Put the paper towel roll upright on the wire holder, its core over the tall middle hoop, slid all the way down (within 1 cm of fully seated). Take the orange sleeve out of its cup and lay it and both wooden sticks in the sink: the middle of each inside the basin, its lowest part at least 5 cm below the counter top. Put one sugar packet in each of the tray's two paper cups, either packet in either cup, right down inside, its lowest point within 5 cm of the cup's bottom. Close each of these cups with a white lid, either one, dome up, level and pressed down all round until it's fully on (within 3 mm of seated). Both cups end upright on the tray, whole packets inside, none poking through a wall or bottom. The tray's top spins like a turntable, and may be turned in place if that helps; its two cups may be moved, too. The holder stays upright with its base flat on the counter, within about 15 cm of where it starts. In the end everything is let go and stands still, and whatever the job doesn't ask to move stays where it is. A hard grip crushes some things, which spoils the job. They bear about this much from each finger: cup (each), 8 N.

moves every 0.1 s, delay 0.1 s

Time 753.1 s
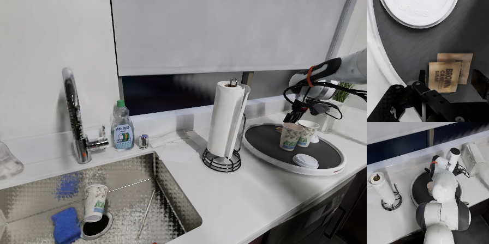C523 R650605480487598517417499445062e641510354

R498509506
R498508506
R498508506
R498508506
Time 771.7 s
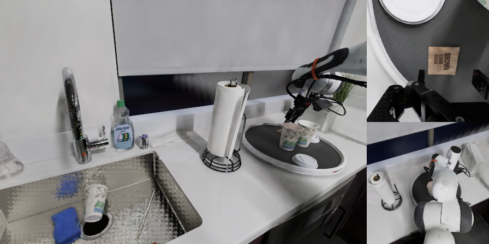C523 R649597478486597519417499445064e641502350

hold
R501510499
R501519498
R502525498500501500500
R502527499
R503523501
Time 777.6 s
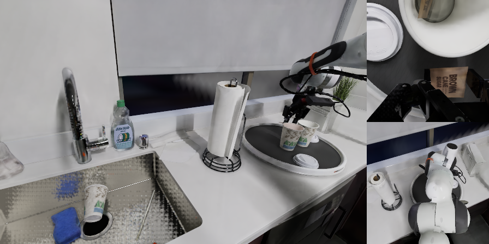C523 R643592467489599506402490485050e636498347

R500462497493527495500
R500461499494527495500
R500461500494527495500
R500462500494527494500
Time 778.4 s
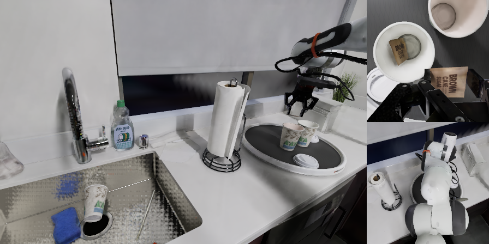C523 R640575457489599489408494538050e634495346

R500472506497520494500
R501482511500512495500
R503490515502507496500
R504495516503505496500
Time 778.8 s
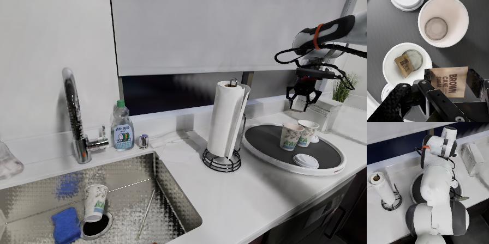C523 R639569455489598485414498550050e634495346

R504496516503504496500
R504496516503504496500
R502496516504502496500
R500494515504501497500
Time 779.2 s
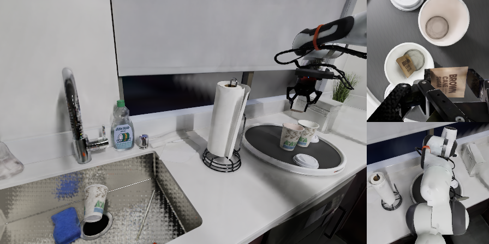C523 R640570455490598485416500554050e634496347

R498491512504500498500
R498490509503500499500
R499492505
R500496502
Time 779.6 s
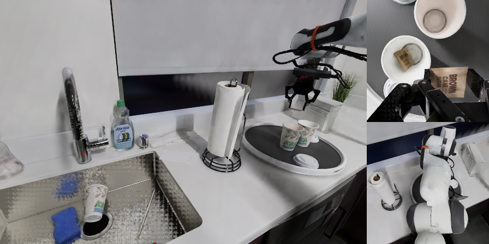C523 R639568459492599488416500554050e634498348

hold
R500502498
R500502498
R500501498
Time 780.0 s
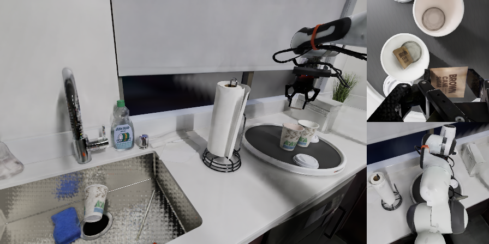C523 R640568459492599488416500554050e634498348

hold
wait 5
R496499492496505505500
R493498487493510510500
R490497484491514514500
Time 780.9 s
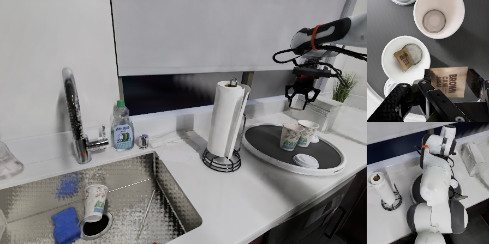C523 R639568457489598485418500557050e635498348

R489496485491516516500
R488495486490517516500
R486495486490518516500
R485495486490518516500
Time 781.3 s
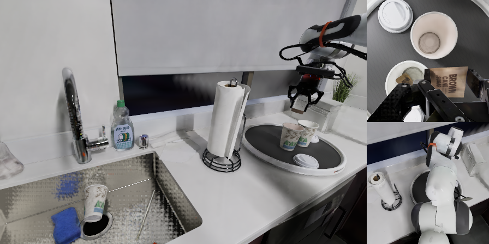C523 R637568451471593477429495570050e639498348

R484495486490518517500
R483496484489518517500
R483495481489518517500
R483494479489518517500
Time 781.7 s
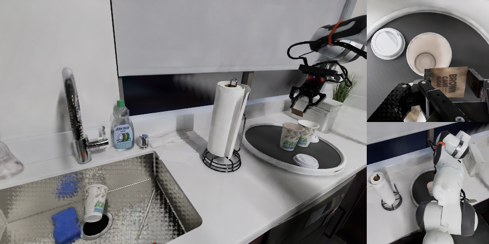C523 R634568447454585475444494583050e643498348

R482491478489518518500
R481488476489519518500
R482487475489519518500
R482492475489518517500
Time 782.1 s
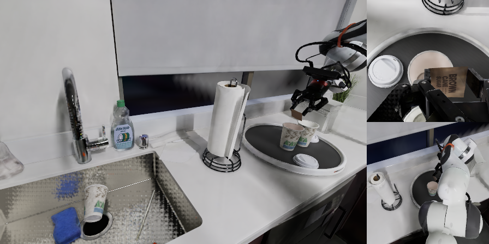C523 R630568442437574475460497592050e646495346

R483498476490517517500
R486508483493513512500
R489515489496509508500
R491517496499506504500
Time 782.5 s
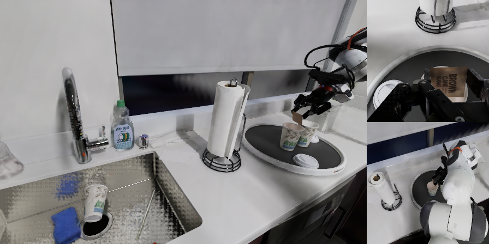C523 R628571436426563477472502596050e647492344

R491514499501504502500
R493511502502503502500
R494509503502502502500
R495508503503501502500
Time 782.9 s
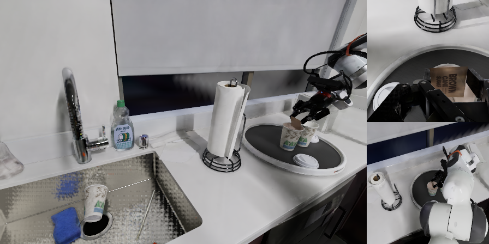C523 R627575435425562477474503596050e647491344

R496510504503501501500
R497511504503501501500
R497513504503501501500
R497511504503501502500
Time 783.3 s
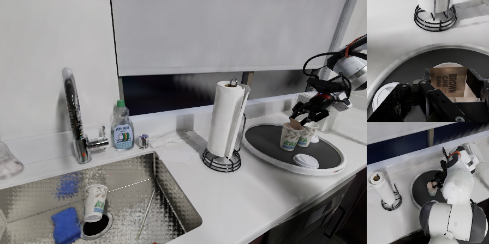C523 R627577435425562478474504597050e647492344

R497508505503501502500
R497506505504501502500
R497504506504501502500
R497503505504501502500
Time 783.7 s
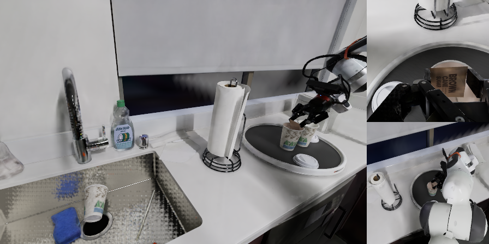C523 R627578435425562478475504597050e647492344

R497503505503501501500
R497502503
R498501502
hold
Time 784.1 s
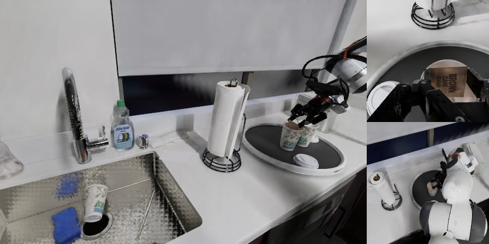C523 R626579436424562480475502597050e647492344

hold
R501498500
hold
hold
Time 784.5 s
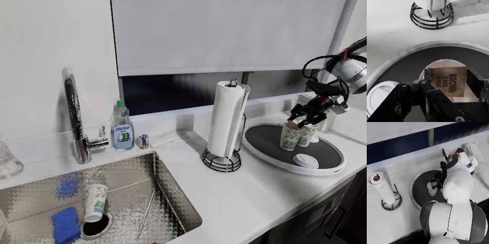C523 R626579436424561480475501597050e647492344

R499498499
R499498499
hold
hold
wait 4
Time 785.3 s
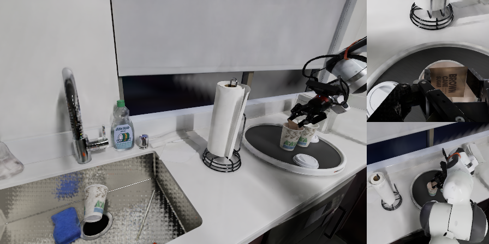C523 R626579437424561480475501597050e647492344

hold
hold
R500501499500500500510
R500500499500499500510
R500500500500499500510
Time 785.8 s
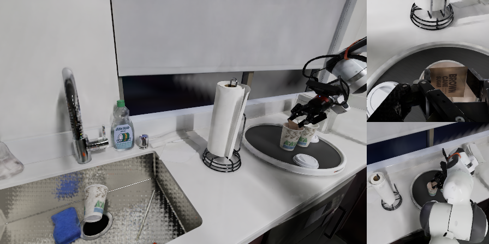C523 R626579436424561480475501597055e647492344

hold
hold
hold
hold
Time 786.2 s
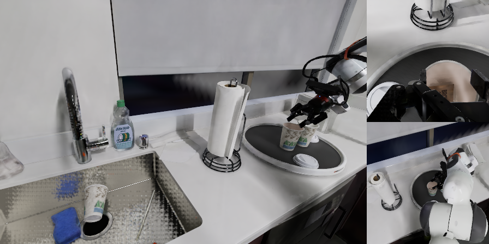C523 R626579436424561480475501597060e647492344

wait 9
R501502500
R501502500
R503493495502497496523
R504483490505494492523
R505485483508491487522
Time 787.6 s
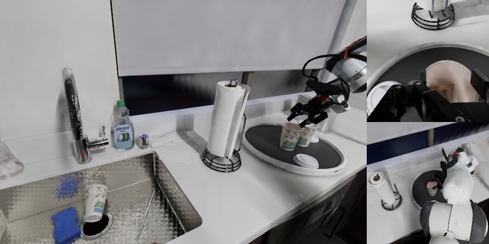C523 R627578436426563478472500596072e646490343

R504488478511488484510
R503495474514488482500
R502502471514487481500
R503505467514487481500
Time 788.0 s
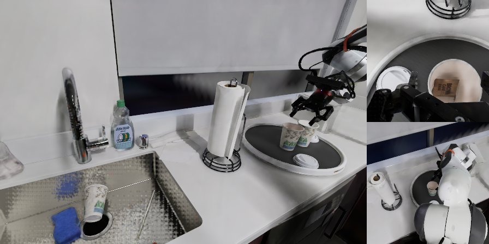C523 R629576431442578476458496591082e642484337

R504506466514487481500
R505506465515487482500
R506505464515486483500
R506505463515486483500
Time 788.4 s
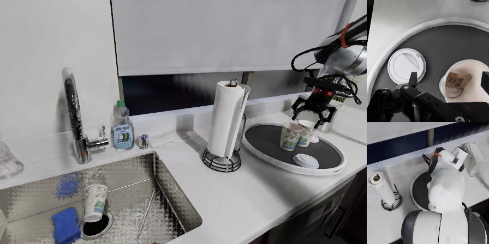C523 R631578425463591480443495582082e637474327

R506504463515486483500
R505505465515486483500
R504506467514486483500
R503510468514486484500
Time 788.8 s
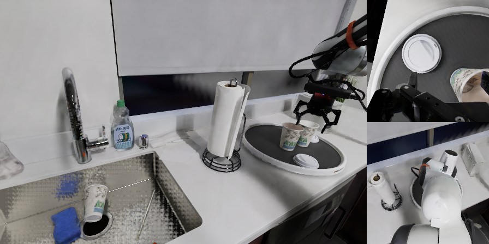C523 R633580418485598489429497571082e636467316

R502513470514488485500
R500519475510493490500
R499522479506497496500
R500521484504500499500
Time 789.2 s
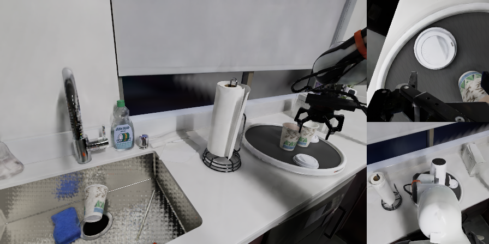C523 R634586412499600497421501561082e636464309

R502519490503502500500
R501516493503502500500
R501514495
R500513496
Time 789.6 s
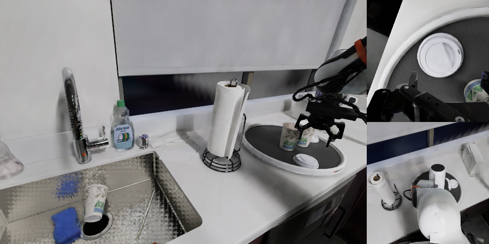C523 R634590410500600499421501561082e636463308

R500513497
R500514497
R499515498
R499513498
